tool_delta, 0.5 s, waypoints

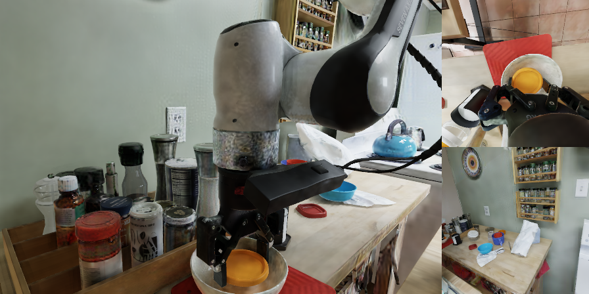R 40 257 360, 2 100 2, -81 3 -58, 79. Camera 292, 1 19 98, 100 -3 0

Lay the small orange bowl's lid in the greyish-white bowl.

R501507505497501500460
